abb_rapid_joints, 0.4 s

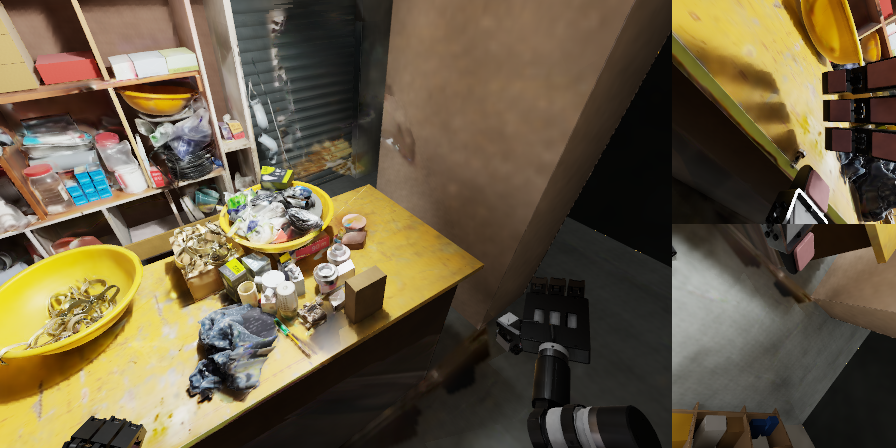R joints 97 -89 -98 -108 -61 48 32, 517 -474 144, 76 18 -62, 19 -98 -6, 117, tips -37 85 167, 69 210 227, 67 239 202, 64 257 170. L joints 94 57 149 74 130 -76 44, 334 405 32, 51 -78 -35, -86 -47 -22, 44, tips -21 -100 154, -24 -142 157, -30 -164 133, -34 -183 108. Torso joints 80. Base. Camera 112 -4 815, 78 -2 -62, -3 -100 0
T_ROB_R: MoveAbsJ [97.3,-88.7,-98.5,-107.8,-61.2,47.7,32.3], vmax, fine, tool0;
T_ROB_R: g_MoveTo 117.0;
T_ROB_R: Set_thumb [-36.6,84.7,167.4];
T_ROB_R: Set_index [68.8,210.4,226.9];
T_ROB_R: Set_middle [66.8,238.6,202.5];
T_ROB_R: Set_ring [64.2,257.3,169.9];
T_ROB_L: MoveAbsJ [94.0,57.5,149.0,74.4,130.0,-76.0,44.4], vmax, fine, tool0;
T_ROB_L: g_MoveTo 44.4;
T_ROB_L: Set_thumb [-20.6,-99.8,154.3];
T_ROB_L: Set_index [-23.6,-142.0,157.1];
T_ROB_L: Set_middle [-29.9,-163.5,133.4];
T_ROB_L: Set_ring [-34.3,-182.8,107.7];
Set_torso [79.7];
Set_base [0.0,0.0,0.0];

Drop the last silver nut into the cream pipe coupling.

T_ROB_R: Set_thumb [-37.3,84.7,166.7];
T_ROB_R: Set_middle [66.6,238.6,202.4];
T_ROB_R: Set_ring [63.6,257.2,169.9];
T_ROB_L: MoveAbsJ [95.7,58.9,145.7,72.3,133.2,-75.8,42.0], vmax, fine, tool0;
T_ROB_L: g_MoveTo 43.4;
T_ROB_L: Set_thumb [-20.8,-99.7,154.3];
T_ROB_L: Set_index [-23.7,-141.8,156.9];
T_ROB_L: Set_middle [-29.8,-163.6,133.5];
T_ROB_L: Set_ring [-34.5,-182.4,107.5];
